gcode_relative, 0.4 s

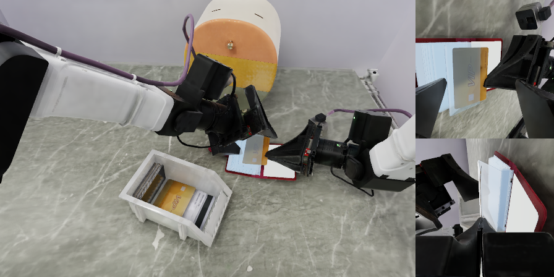R 352 -172 44, 42 88 -21, -5 -21 -98, 0. L 369 -131 65, 40 -71 -58, -12 -67 73, 91. Camera -14 -20 501, 66 -1 -75, 1 -100 3

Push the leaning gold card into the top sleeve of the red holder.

T1 G91 G1 X-0.3 Y-0.1 Z-0.3 A0.0 B0.0 C0.0 S0.0
T2 G91 G1 X0.1 Y-0.3 Z0.7 A0.0 B0.0 C0.0 S91.6
